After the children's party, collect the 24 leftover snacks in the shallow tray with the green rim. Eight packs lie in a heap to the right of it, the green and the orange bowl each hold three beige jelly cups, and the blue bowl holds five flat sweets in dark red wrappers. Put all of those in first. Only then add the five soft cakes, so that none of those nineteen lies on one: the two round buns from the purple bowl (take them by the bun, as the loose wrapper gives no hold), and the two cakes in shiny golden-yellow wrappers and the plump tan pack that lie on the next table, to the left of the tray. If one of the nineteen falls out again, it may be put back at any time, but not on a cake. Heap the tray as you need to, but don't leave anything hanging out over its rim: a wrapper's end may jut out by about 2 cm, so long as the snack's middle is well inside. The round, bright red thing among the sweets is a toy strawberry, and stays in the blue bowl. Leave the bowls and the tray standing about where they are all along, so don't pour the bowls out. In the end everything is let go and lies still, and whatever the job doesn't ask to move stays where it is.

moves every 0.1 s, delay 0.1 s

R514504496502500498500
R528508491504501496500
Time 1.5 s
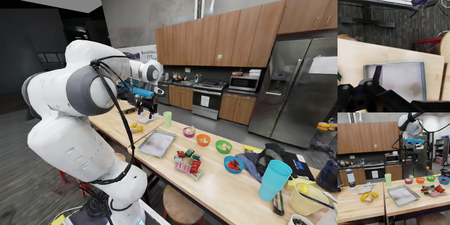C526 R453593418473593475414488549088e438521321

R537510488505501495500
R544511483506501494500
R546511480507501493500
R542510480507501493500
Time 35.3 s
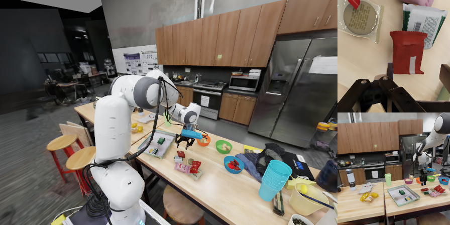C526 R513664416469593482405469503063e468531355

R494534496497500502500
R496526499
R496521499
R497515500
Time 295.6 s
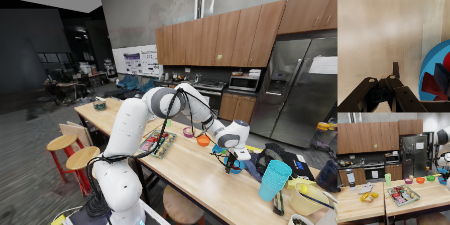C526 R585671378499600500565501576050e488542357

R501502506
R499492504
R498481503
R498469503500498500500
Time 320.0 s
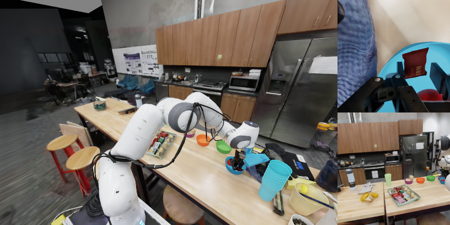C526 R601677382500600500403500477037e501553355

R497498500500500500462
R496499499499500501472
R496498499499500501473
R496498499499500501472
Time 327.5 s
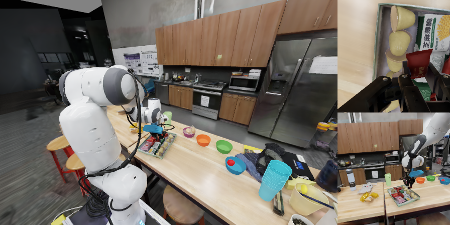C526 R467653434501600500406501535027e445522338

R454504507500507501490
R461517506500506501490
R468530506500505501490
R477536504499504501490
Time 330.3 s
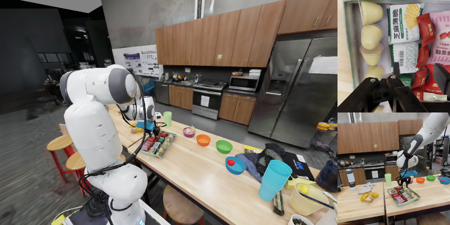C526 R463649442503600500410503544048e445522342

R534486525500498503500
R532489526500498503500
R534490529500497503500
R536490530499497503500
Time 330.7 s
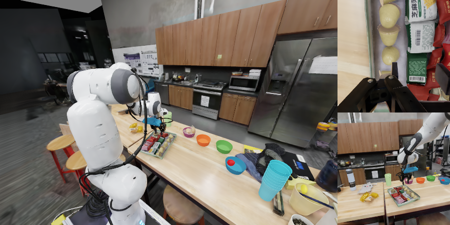C526 R473646446503600501411502545052e447523344

R535491529499497503500
R537490530499497502509
R538490530499497502509
R536490529500497502507
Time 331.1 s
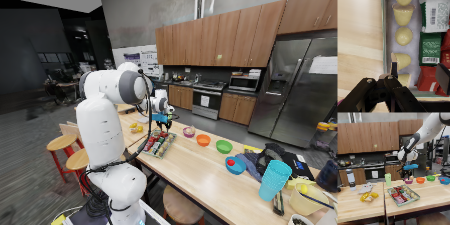C526 R486642452501600500411501545062e452525349

R537490530500497502500
R538490530500496501500
R537491530499496501500
R538490530499496501508
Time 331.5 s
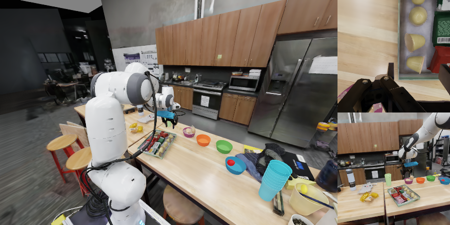C526 R496639457501600500411501545061e456527354

R539490531500497502508
R537491531500497502507
R538491531500497502500
R538491532500496502500
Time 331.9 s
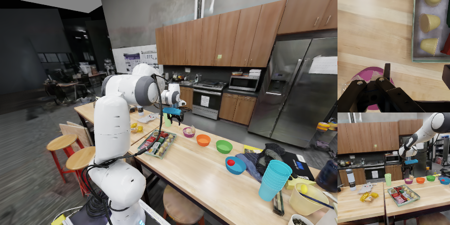C526 R509635464501600500411501546069e462531360

R536491532500496502500
R538492532500496501508
R537493532500496501508
R534495531500496501506
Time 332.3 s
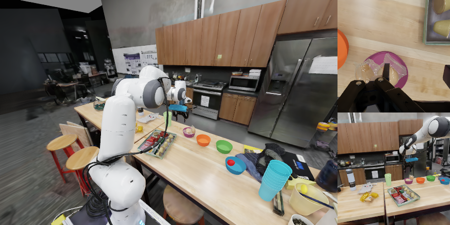C526 R521632470501600500411501545078e467536365

R526497526500496502500
R521502524500496502500
R517506521500496501500
R514507520500496501500
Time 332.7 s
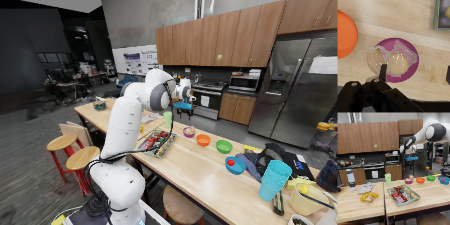C526 R529632474501600500411501546077e472541370

R512508518500496501500
R509506516500496501500
R508505514501496501500
R507504513501496501500
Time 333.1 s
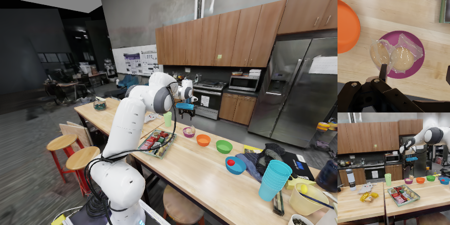C526 R532634477501600500411501546077e474545373

R507504513500496501500
R507504512500496501500
R504503512500496501500
R502502510501496501500
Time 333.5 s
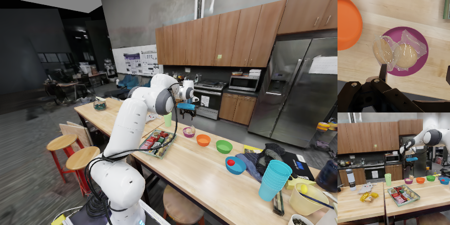C526 R535635478501600499411501546077e476547375

R500501509501496501500
R499500508501496501500
R498500508501496501500
R498500508501496501500
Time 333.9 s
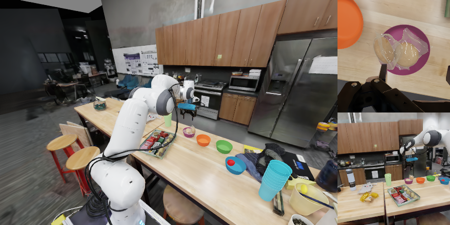C526 R535635478501600500411501545077e476548375

R497501507500497501500
R496501506
R496501505
R497500503
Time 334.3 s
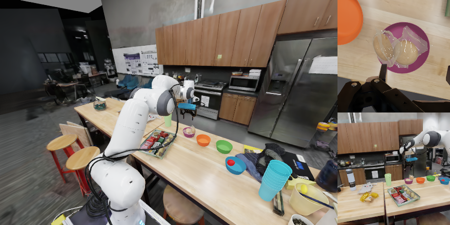C526 R535636480501600500410501543077e476549376

R498500501
hold
hold
hold
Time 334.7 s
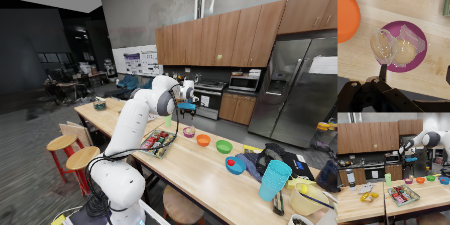C526 R535636480500600500409500542077e477549377

hold
hold
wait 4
R504502497500508500500
R508505496500516500500
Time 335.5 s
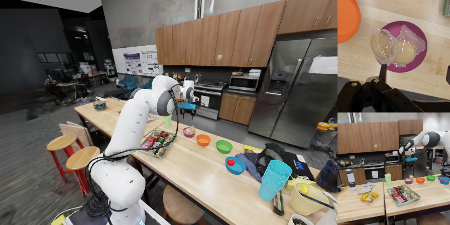C526 R535636480500600500410500543077e476549377

R511507495500523500500
R512510495500527500500
R512512497500529500505
R513513498501529499505
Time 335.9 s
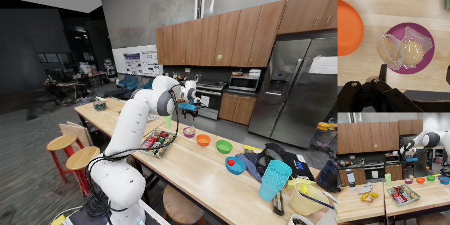C526 R538637478499600499420500560077e477550377

R513513499501529499505
R514513501501530499500
R514513501501530499500
R515514502502530498500
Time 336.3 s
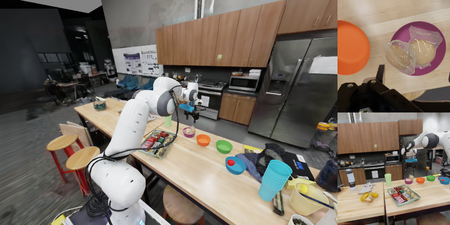C526 R542640475498600498443501582083e478551378

R515514503502530498500
R515515504502530498500
R514516504501530498500
R513517504501529498500
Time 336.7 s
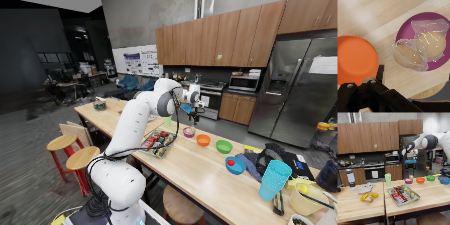C526 R545643474499600498468501595083e478552379

R510519505501529498500
R508520506502530498500
R506522507502529498500
R504524506502528498500
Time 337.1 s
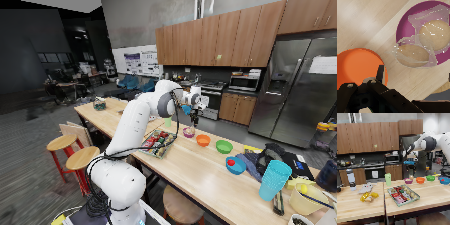C526 R547647474499600498492501600083e478554380

R503533505501520499500
R502542504501512499500
R502544503501507499500
R503542502501505499500
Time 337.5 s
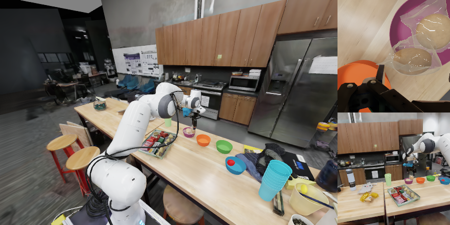C526 R548657475499600499509502600083e479558383

R502533502502504499500
R502525502502503498500
R501515501502503498500
R500509501501503499500
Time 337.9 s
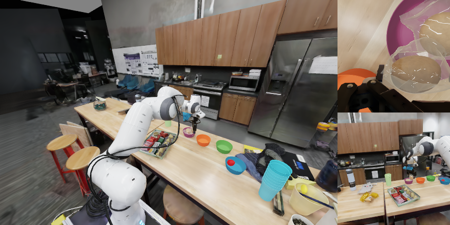C526 R548665475499600499510501600083e480561384

R500505501501503499500
R500504501501503499500
R500504501501503499500
R500504501501503499500
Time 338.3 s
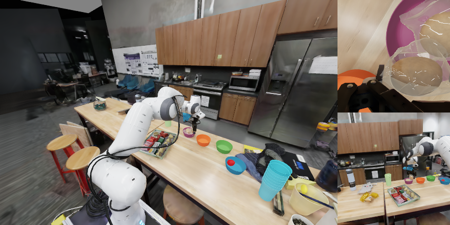C526 R548665475499600499510501599083e480561385

R500504500501502499460
R500504500501501499460
R499503499501501500460
R499501499500500500460
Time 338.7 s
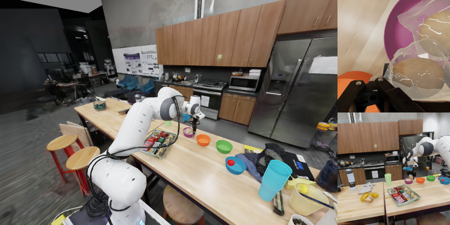C526 R549666476500600500512500599066e480561385

R498501498499500501460
R498501498499500501460
R498500498499500500460
R498500498499500500460
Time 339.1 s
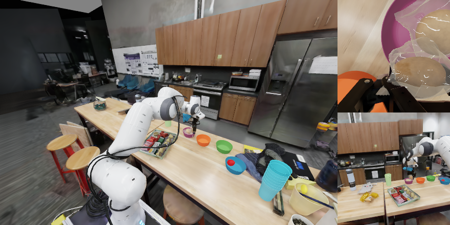C526 R549666476501600500513500599058e480561385

R498500498
R498500498
R498500498
R498500498
R495494499
R492488500
R488468501
R487448502
R491431501
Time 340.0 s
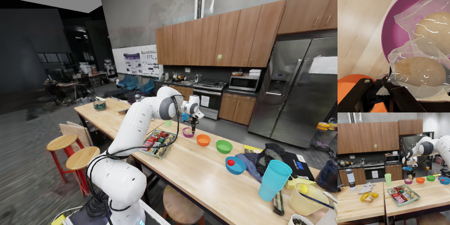C526 R546664476500600499513501599058e479560384

R496422500
R502440498
R505463499
R507483500
